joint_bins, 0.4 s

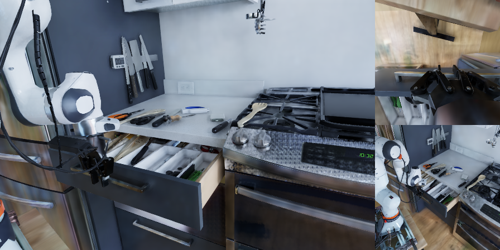R joints 23 3 4 -163 -6 165 18, 300 159 -84, -5 -5 -100, -24 97 -4, 43. Camera 39 -502 318, 68 65 -33, 68 -73 -6

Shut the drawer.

123 144 126 146 128 142 122 126
